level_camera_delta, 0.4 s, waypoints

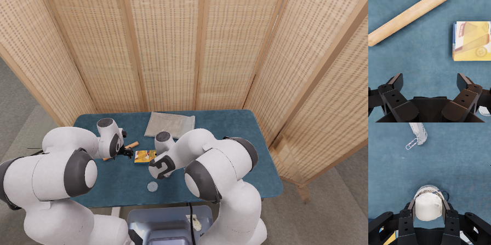R -80 1036 503, 1 100 0, 7 0 -100, 39. L -345 988 544, 0 100 0, 100 0 6, 85. Camera 1098, 2 77 64, 100 -2 0

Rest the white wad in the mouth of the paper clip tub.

R500506500500500500461 L500500500500500500499
